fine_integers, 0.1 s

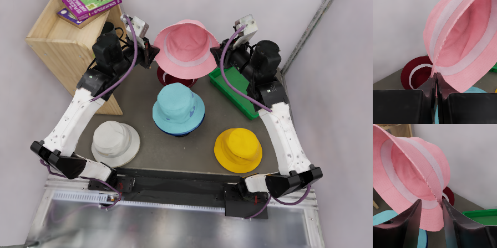R 382 -115 487, 80 60 2, 60 -80 -1, 29. L 388 95 460, 82 -56 -8, -56 -82 -3, 0. Camera -164 -47 958, 47 3 -88, 7 -100 0
38154,-11482,48694,-18330,-6060,-18610,2932,38836,9486,46009,19664,-6413,18294,0

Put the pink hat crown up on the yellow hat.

38503,-12127,48020,-18852,-5876,-18549,3000,38411,9565,48292,18873,-5965,18818,0
